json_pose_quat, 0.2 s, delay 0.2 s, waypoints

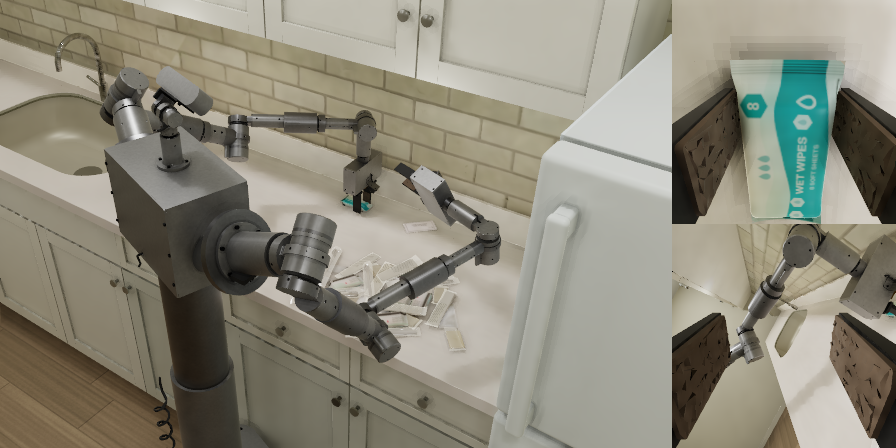R 552 -44 303, 1 100 1, 50 0 -87, 51. L 657 263 13, 0 1 -100, -94 -33 0, 46. Camera -553 -1268 1275, 48 67 -56, 81 -59 0
{"right": {"position": [0.552, -0.044, 0.303], "rotation": [0.685, -0.680, -0.180, -0.187], "gripper": 0.051}, "left": {"position": [0.657, 0.263, 0.013], "rotation": [0.002, -0.816, 0.578, 0.002], "gripper": 0.046}}

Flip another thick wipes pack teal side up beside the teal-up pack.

{"right": {"position": [0.549, -0.040, 0.300], "rotation": [0.682, -0.685, -0.181, -0.181]}, "left": {"position": [0.656, 0.263, 0.032], "rotation": [0.001, -0.815, 0.579, 0.003]}}
